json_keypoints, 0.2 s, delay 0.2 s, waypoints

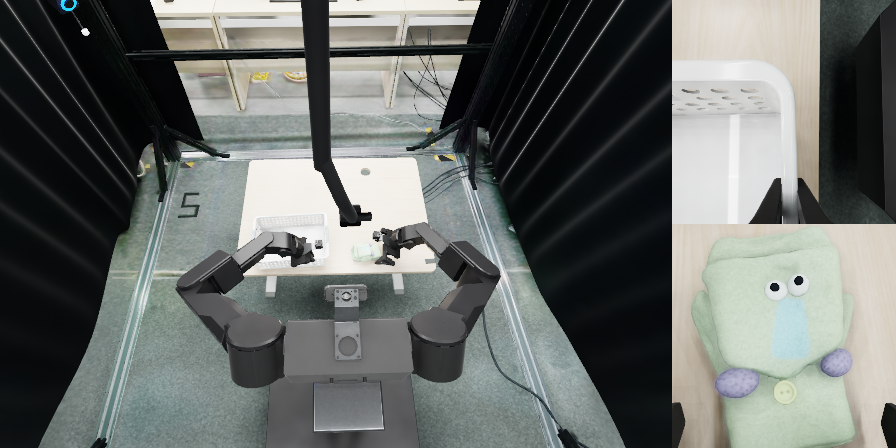R 459 -157 33, 6 60 -80, 100 -10 0, 98. L 407 101 85, 5 -53 -85, -100 -3 -4, 7. Camera -166 32 1279, 52 -2 -85, -3 -100 0
{"right": {"points": [452.3, -228.7, 128.8, 400.4, -151.0, 33.1, 518.3, -162.8, 32.9]}, "left": {"points": [401.5, 164.5, 186.3, 393.9, 100.6, 84.1, 420.6, 101.5, 85.0]}}

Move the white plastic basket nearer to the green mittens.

{"right": {"points": [453.5, -228.5, 129.2, 399.9, -151.5, 33.4, 519.1, -162.6, 32.5]}, "left": {"points": [395.7, 169.8, 184.3, 391.6, 105.9, 82.4, 411.6, 106.5, 83.1]}}
